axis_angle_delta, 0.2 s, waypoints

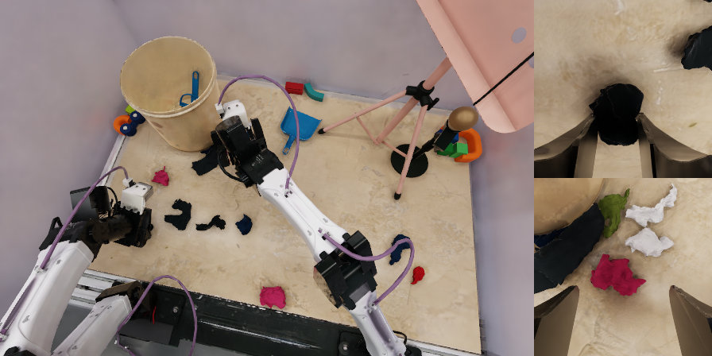R 455 145 83, 66 36 -65, 49 -87 1, 82. L 172 372 22, 33 -4 -94, -9 -100 1, 34. Camera 150 5 751, 32 7 -94, 19 -98 0

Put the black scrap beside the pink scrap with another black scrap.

right position: 0.4 0.6 -5.0; rotation: -0.07 0.94 0.32 0.1; gripper: 8.3
left position: -2.0 -0.4 2.0; rotation: -0.68 0.74 -0.05 0.6; gripper: 5.5
